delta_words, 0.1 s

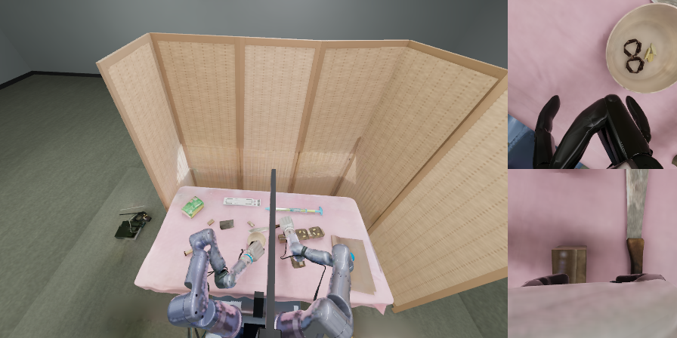R 208 1158 590, -14 99 -1, -18 -2 98, 50, tips -11 89 122, -24 131 139, -28 80 91, -40 81 72, -56 80 65. L 13 1147 441, -8 100 -3, 82 8 57, 85, tips 38 74 129, 50 147 132, 42 81 77, 52 80 59, 66 80 48. Camera 1233, 1 72 70, 100 -2 0

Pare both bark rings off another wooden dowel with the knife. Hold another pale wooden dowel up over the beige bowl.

R left 31 down 6 away 45 tipaway 1 ccw 2 tipright 6 close 4t500500499m500500500 L left 65 up 3 away 6 tipaway 1 ccw 16 tipright 1 close 10t499502499i500497500m500500500
